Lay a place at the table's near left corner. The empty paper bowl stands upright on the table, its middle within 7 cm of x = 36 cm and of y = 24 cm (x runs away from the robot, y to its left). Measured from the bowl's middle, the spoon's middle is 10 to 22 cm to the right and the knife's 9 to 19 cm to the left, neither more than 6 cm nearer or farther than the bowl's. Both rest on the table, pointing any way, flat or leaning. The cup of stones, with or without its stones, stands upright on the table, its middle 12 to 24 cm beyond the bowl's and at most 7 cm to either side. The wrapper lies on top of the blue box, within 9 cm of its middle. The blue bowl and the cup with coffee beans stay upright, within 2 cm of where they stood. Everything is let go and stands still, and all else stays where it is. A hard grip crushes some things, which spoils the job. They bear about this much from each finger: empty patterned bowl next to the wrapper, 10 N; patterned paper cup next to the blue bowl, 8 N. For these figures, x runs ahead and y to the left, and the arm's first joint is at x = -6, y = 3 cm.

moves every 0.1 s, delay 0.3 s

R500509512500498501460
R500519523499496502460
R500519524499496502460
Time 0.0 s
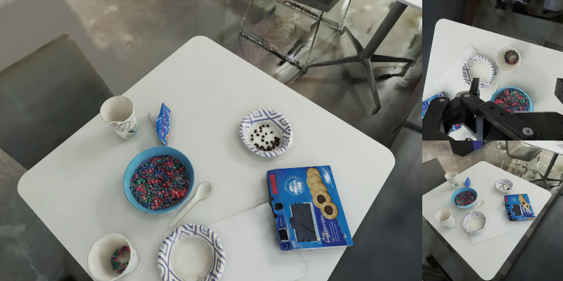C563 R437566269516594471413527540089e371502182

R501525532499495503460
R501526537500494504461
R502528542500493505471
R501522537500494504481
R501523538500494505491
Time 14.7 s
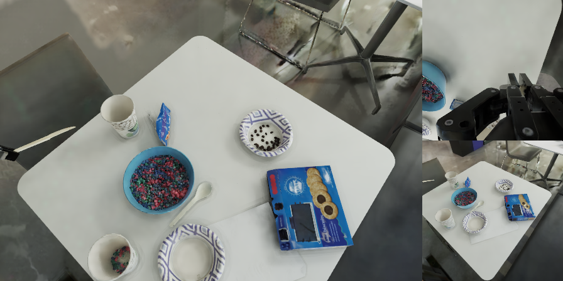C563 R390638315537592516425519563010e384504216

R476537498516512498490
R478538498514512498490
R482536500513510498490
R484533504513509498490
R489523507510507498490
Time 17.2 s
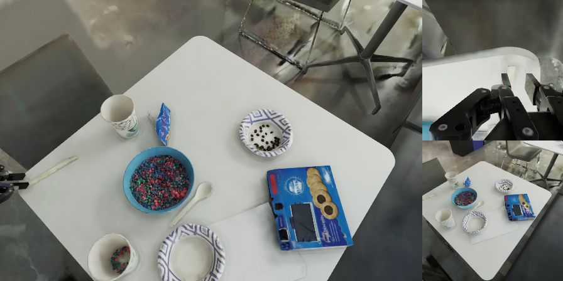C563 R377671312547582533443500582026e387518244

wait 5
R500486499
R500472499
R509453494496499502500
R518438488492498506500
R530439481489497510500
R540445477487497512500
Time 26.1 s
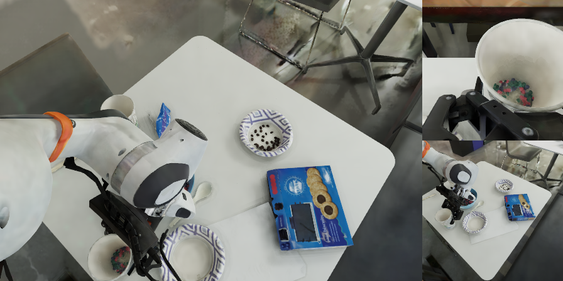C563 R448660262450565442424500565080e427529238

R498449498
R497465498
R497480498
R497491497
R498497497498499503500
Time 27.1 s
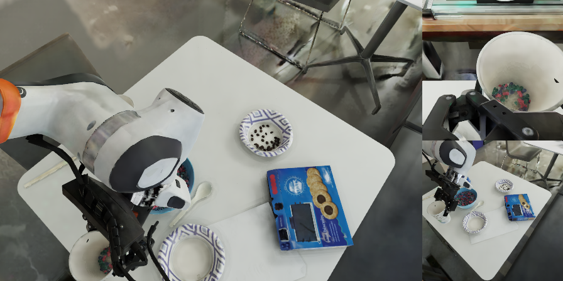C563 R447640261451564442424501565080e420519231

R504501503
R503501502
R502501501
hold
hold
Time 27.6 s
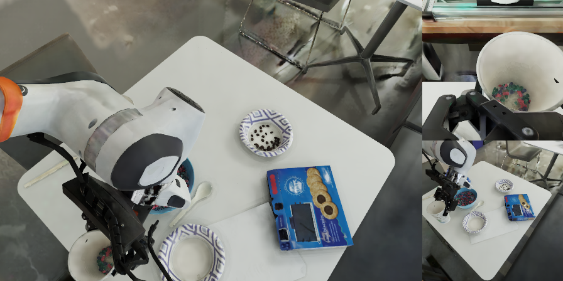C563 R447639261450563441424500565080e421519231

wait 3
R498497509502505497500
R495494518503509495500
R492490532504516493500
R490487541505521491500
R492489534504517491500
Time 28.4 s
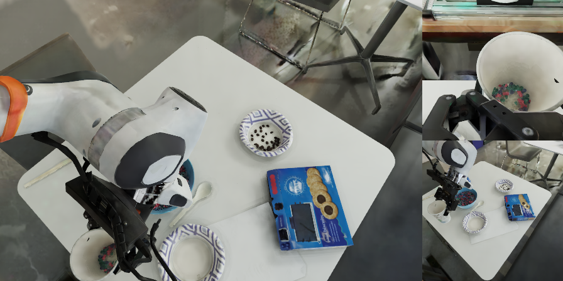C563 R447639263449564442425499566080e421520232

R491489536503519491500
R489491539503521491500
R490494533503518492500
R490494536503519493500
R489494540502522493500
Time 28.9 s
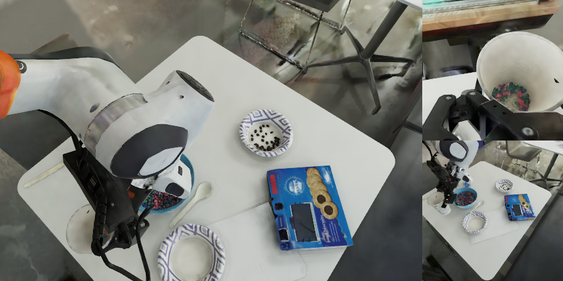C563 R445636275443569455439500579080e420519231

R490495533502518494500
R490496536501520495500
R488497540501522495500
R490498533501519496500
R489498536500520496500
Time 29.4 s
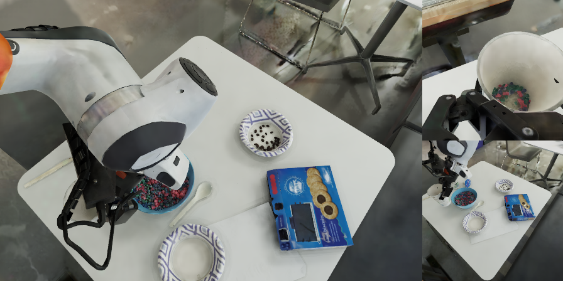C563 R442633288437572471458500591080e419518230

R488499540500522497500
R490499533500519497500
R489500536500520499500
R488501540499522500500
R490503533499519500500
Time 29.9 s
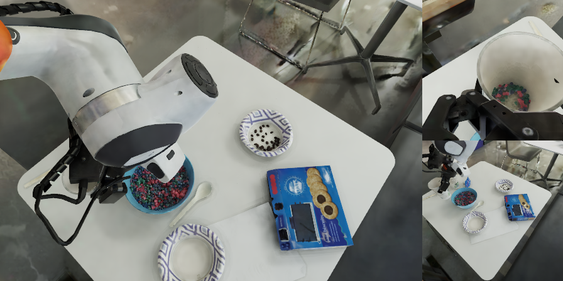C563 R438632303433573490482498598080e419518231

R489506536498520501500
R488509540498523503500
R490509532498519502500
R492520527498520504500
R493530524497522506500
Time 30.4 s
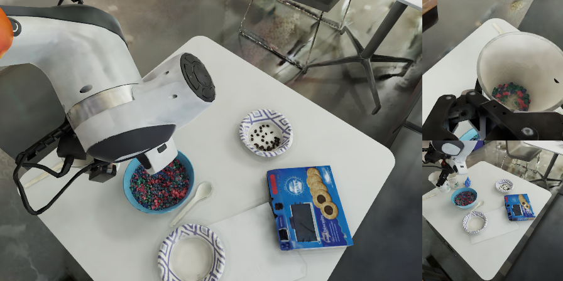C563 R435630314430571504502496600080e419518231

R494542519497522506500
R495552513497520506500
R496543506497514504500
R497543502497509502500
R499540501498506500500
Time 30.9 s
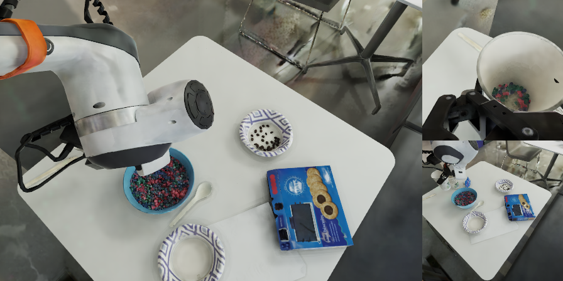C563 R433637324427565521525497597080e421521234

R499532501499504499500
R500530501499503499500
R500528501
R501521502
R501521503
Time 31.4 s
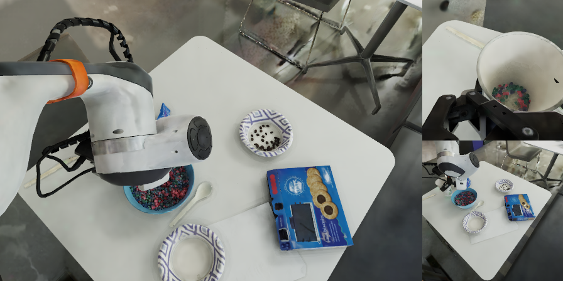C563 R432651325427563525533501594080e425527239

R501520503
R501520503
R501517503
R502516502
R502516502
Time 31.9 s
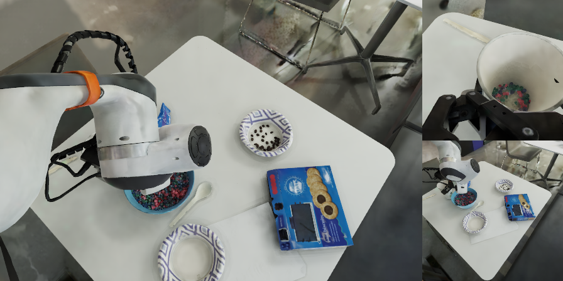C563 R432657325427563525534501594080e427530240

R501516502
R501517502
R501516502
R501513501500502498508
R501511501500502498508
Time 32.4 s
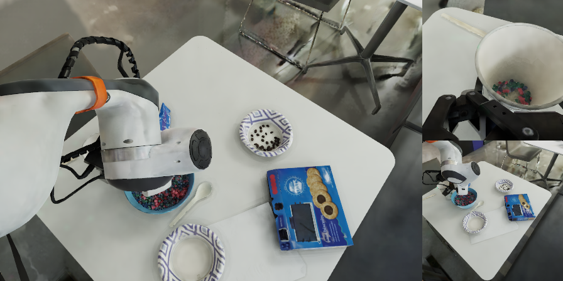C563 R432660325427563525534501594080e428532242

R501508501500502498506
R501507501
R501507501
R501507501
R500506500
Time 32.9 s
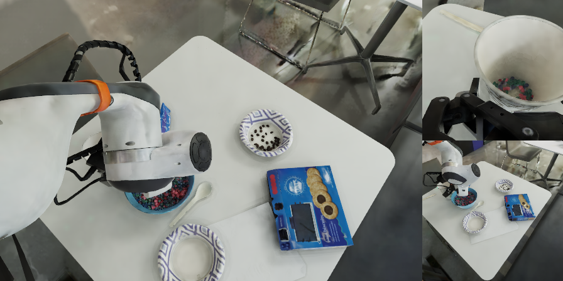C563 R432662325427563526534501594089e428533242

R499505499
R498503498
R498501498
R499499498
R499498499
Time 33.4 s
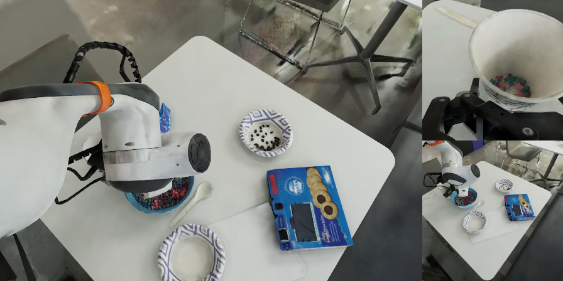C563 R433664326428564527535500594088e429534243

R500498499
R500498499
R500498499
R500498499
R500498499
R500498499
R500498499
R500498499
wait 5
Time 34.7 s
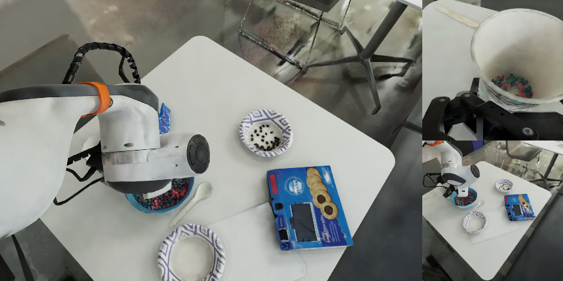C563 R432664326428564527535500594088e429533243

hold
R506499498
R512498496
R522492492
R530486489
R537479486
R541474483
R542471484498498500500
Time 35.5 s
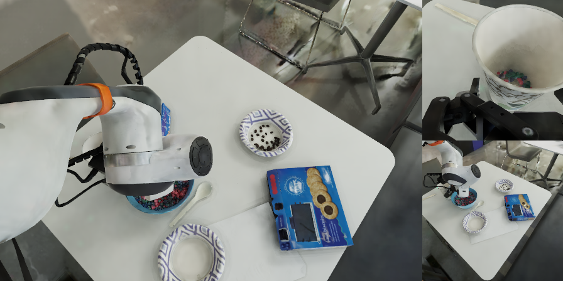C563 R435663324429565528537500593088e429533242

R542470485497499500500
R534472495492504497500
R527475504487510495500
R517479512484514493500
R512482517483517491500
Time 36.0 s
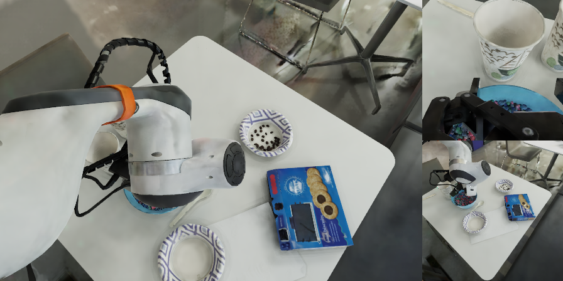C563 R450654320431565531539498592088e430530237

R510488520483519489482
R508492519483520489482
R509497518484521489484
R510501518486522490495
R511506518487523490500
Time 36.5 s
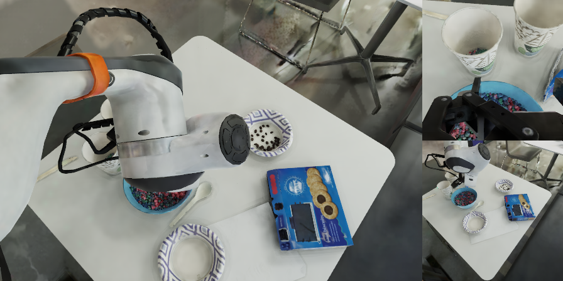C563 R458645328445576535559506580075e425525236

R511511518488523491500
R511516517489523491500
R509518515490522491500
R507516511492517493500
R506517509494515494500
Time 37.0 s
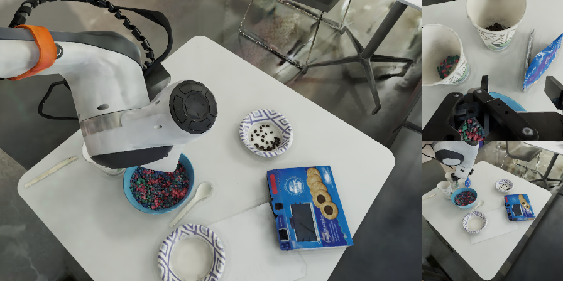C563 R462646336465585539581507558070e418523238

R507516509495513495500
R507517509495512496500
R506516510496511497500
R505515509496508497500
R504515509497508497500
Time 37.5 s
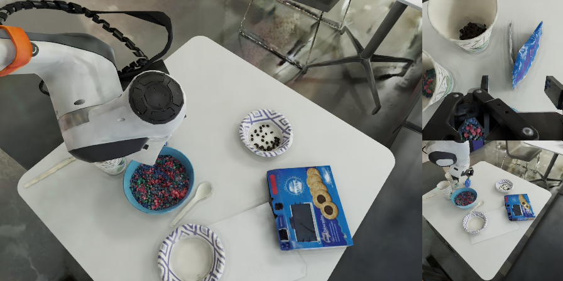C563 R464649339478589540591503542070e415523241

R504515510497508497500
R504515511497509497500
R503513510498507498500
R502512508498504499500
R501510506498502499500
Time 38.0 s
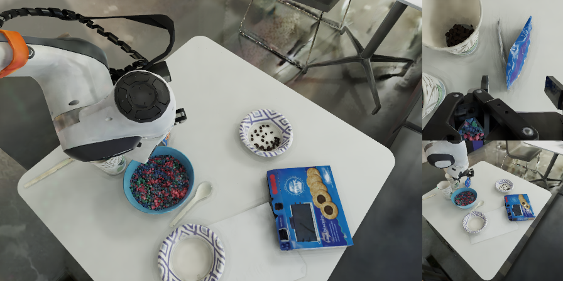C563 R466651341486590540595501532070e413524243

R501508506
R501507506
R500507506
R500507506
R502506506
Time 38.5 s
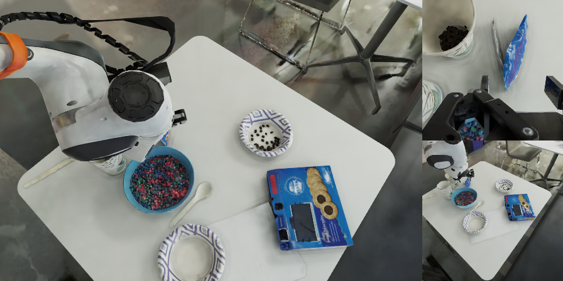C563 R466653342489591540596500528070e413525244

R503504505
R503502503
R503500501
hold
R500498499
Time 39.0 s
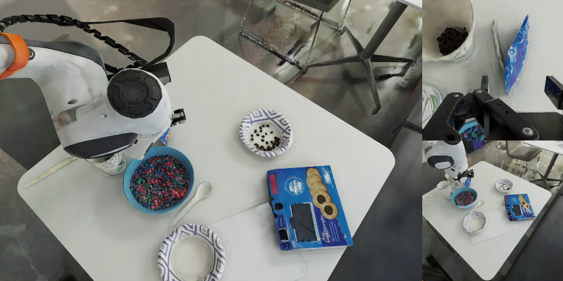C563 R466655343489591539596500527070e412526246

R499499498
R498499498
R498499498
R498499498
R498499498
R498499498
R498499498
R497509503
R497519507
R496530513
R496539519
R499538522
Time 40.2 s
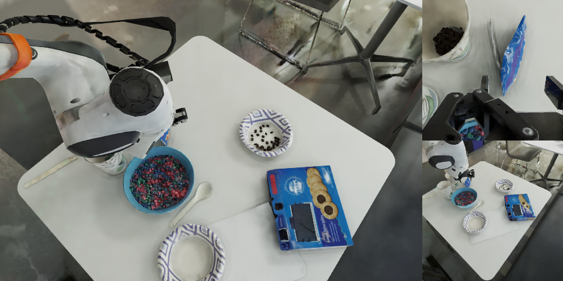C563 R466655344490592539596499527070e413527247

R501536522
R503527520
R504520518503501500500
R504511515504501500500
R504506513504501500500
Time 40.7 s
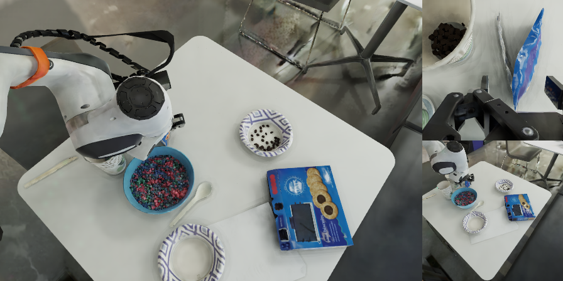C563 R464666346488592536596501529070e414533252

R504503511504501500460
R504502509504501500460
R504502509503501500460
R503502508503501500460
R503503507503501500460
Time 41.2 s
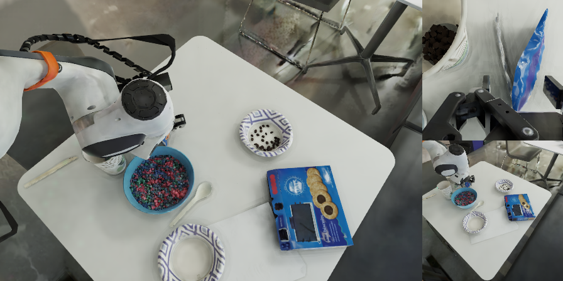C563 R464670348488592536596501529062e416537254

R502503505502500500464
R501503502501500500465
R500502500500500500466
R500502499500500500466
R499502499
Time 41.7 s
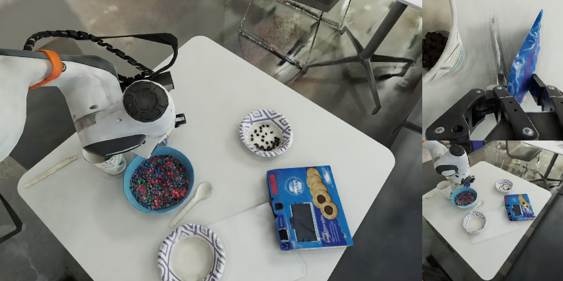C563 R465670351489591539596500527035e416538254

R499502499
R499502499
R499502499
R499491499
R499480499
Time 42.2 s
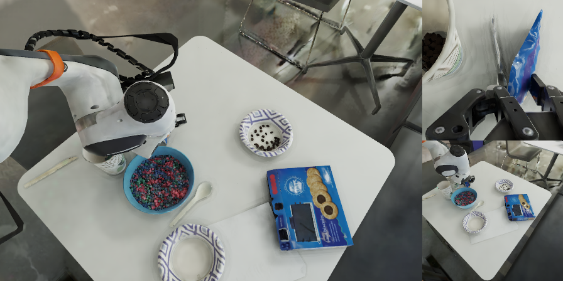C563 R465670351489591540596500528035e416537254

R499463499
R499446498
R498440496
R496441493
R493456489497500501490
R492472485496500501490
R491484484495500501490
R492490484495500501490
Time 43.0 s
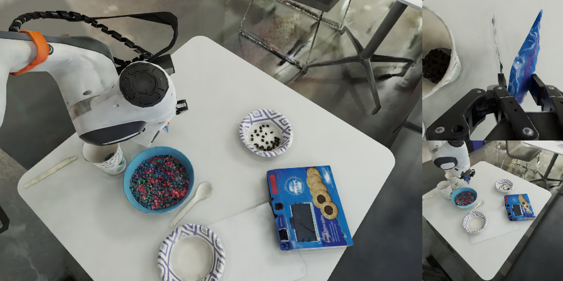C563 R467657354489590543596498528034e415533252

R493490486495501501490
R494489487496501501490
R494488490497501501490
R495490492
R497493495
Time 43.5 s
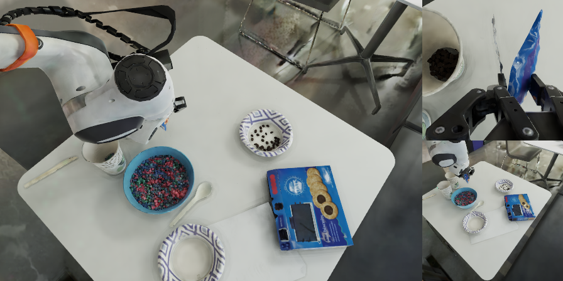C563 R466654353489590541596499528034e413530250

R499498497
hold
R501503501
R501503503
R502502503
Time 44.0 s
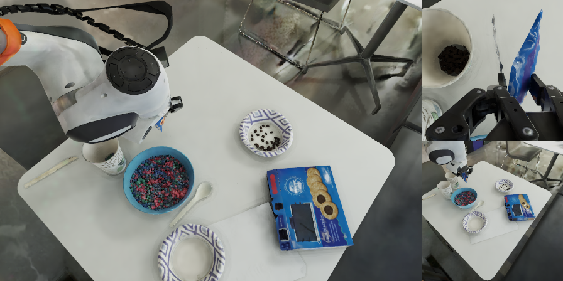C563 R464651350489591539596500528034e411527248

R502502504
R502502504
R502502504
R502502504
R502502504
R514498497500501500490
R526494490500503500490
R537491482500504500490
R543490476499505501490
R544488473499505501490
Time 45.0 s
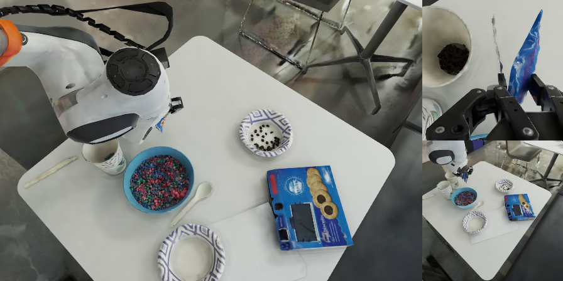C563 R465651350489591539596500527034e412527248

R531490480500503501490
R529490481500503501490
R528490480500503501490
R534490477500503501490
R526491481
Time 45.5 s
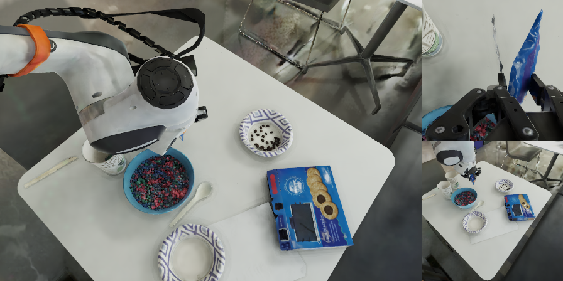C563 R481649342493592539598499520034e416527246

R529492479500502502490
R531493478500502501490
R536494476501503501490
R528496482
R530497481501502501490
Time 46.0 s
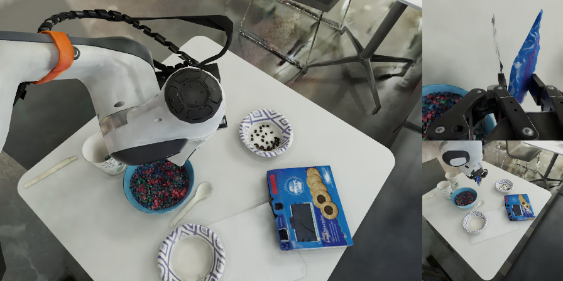C563 R493647335495592539599499514034e419527243

R532499481501502501490
R538500479501502501490
R530501484
R532501483501501501490
R534501483501502501490
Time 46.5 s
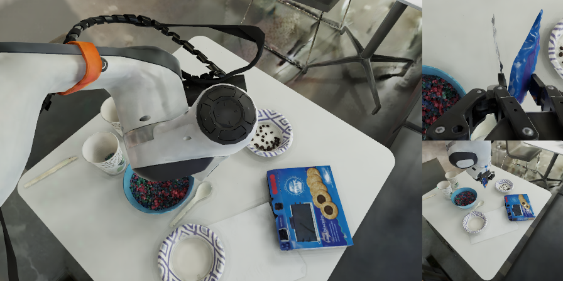C563 R504645327497592539600499509034e423528241

R539501481501503501490
R530501485
R533501484501502501490
R534502483501502501490
R540502481501503500490
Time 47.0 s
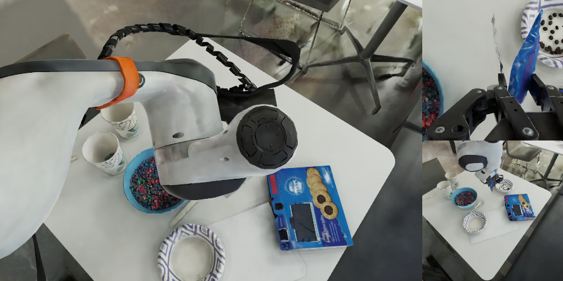C563 R516645320499592539600500504034e427530240

R531502485
R533502484502502501490
R535503484502502501490
R540503481502503501490
R532502485
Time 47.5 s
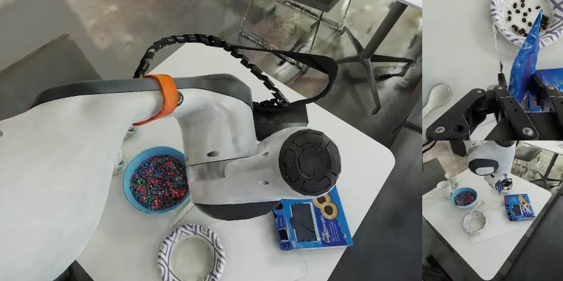C563 R528646313501592538600499498034e433534239

R533503485502502501490
R535503485502502501490
R540504482502503501490
R532504486502502501490
R535504485502503501490
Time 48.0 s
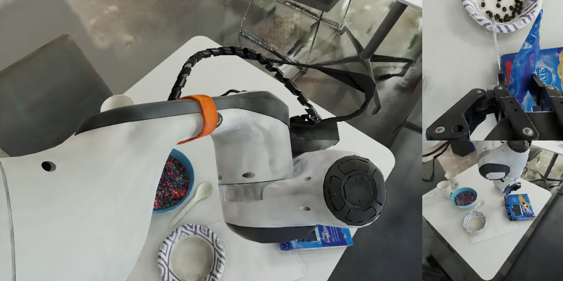C563 R540647305503592538600499494034e438538237

R537504485502504501490
R542504482502505501490
R533504487502504501490
R532509487502504501490
R529512489502503501490
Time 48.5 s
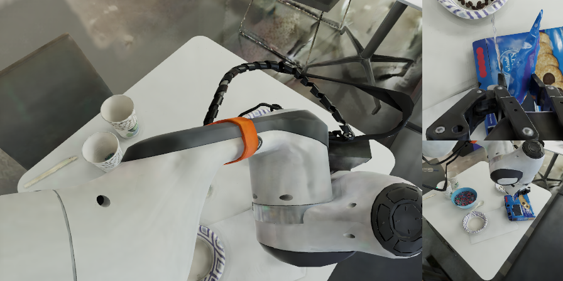C563 R552648298505592538599499490034e444544235

R528513490503503501490
R523511493503503501490
R516513497503502501490
R509513501503501501490
R505514504503501502490
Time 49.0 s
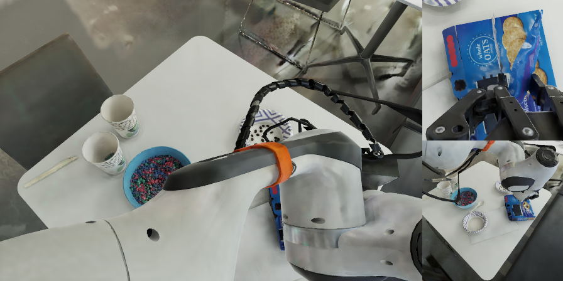C563 R562651292507592538599499486034e450552233

R503512505503501502490
R503511504503501501490
R503508504504501501490
R504507503504501501490
R504507503504501501490
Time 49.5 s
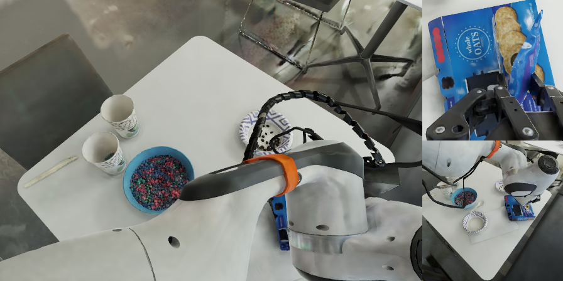C563 R565656291507593537599499485034e452557233

R504507503504501501490
R504505504504501501535
R504502504505501501535
R503501504505501501535
R503500504505502501527
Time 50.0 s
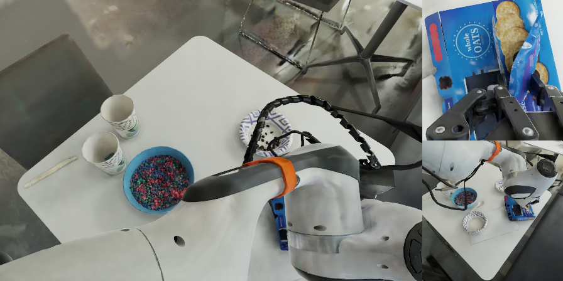C563 R565659291506593536599499486034e453559233

R503499503505502501517
R503499504505501500507
R503499503504501500500
R503500502
R502500501
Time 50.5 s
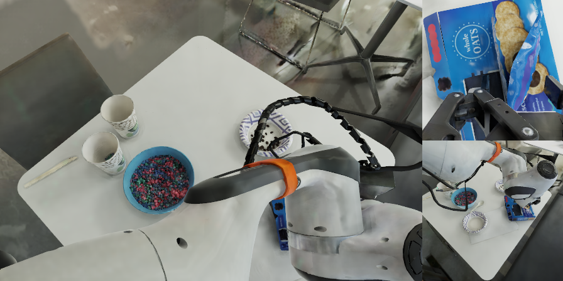C563 R565660291506592538599500485068e453560233

hold
hold
hold
hold
hold
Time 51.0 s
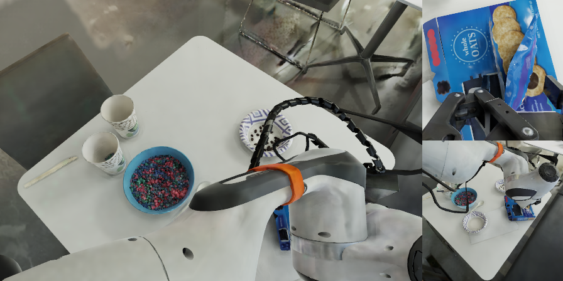C563 R566660292506591540599501484068e454560232

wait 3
R499486500
R499471500
R492452497498498500500
R484436493497496499500
R466450485493491499500
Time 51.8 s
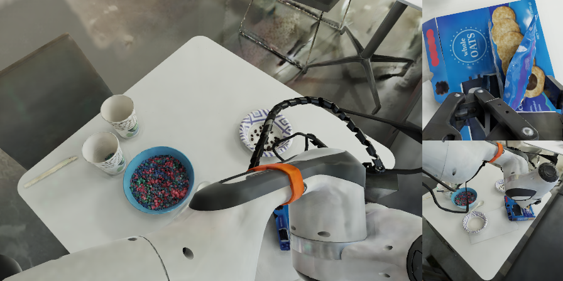C563 R566659292507591541599500484068e453560232

R450470478490487499500
R441490474488485499500
R437503471488484499500
R437506469488484497500
R439505468488484497500
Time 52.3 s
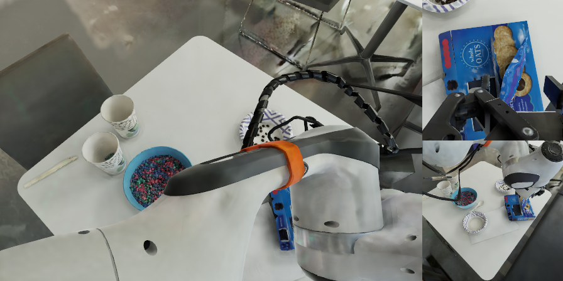C563 R563644293508591540600495493068e449549232

R439503468488484497500
R438500468489483497500
R441499469489484497500
R441499469490483497500
R441499469490483497500
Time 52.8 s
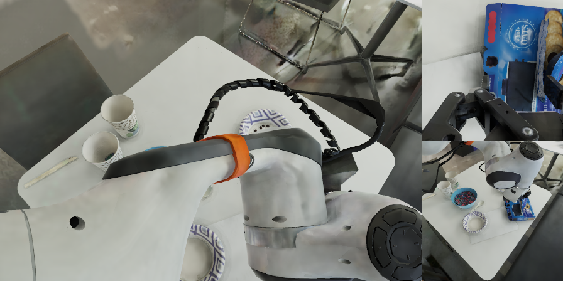C563 R546648287504595531599491513068e440536233

R443498470490483497500
R443498470490483497500
R442498470490482498500
R445498471491483498500
R445498471491482498500
